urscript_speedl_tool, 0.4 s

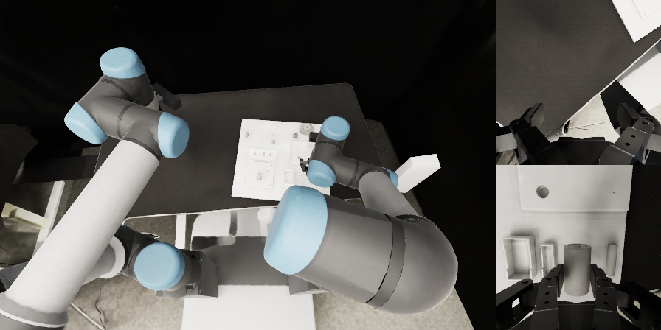R 234 872 429, 0 100 0, 99 0 -11, 30. L -269 637 417, -3 100 -2, 77 1 -64, 85. Camera 949, -2 88 47, 100 2 0

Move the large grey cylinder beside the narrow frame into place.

speedl(in_tool([0.001, -0.177, 0.010, 0.00, 0.00, 0.00]), a=5) # right
rq_move(254) # right
speedl(in_tool([0.000, 0.000, 0.000, 0.00, 0.00, 0.00]), a=5) # left
rq_move(0) # left
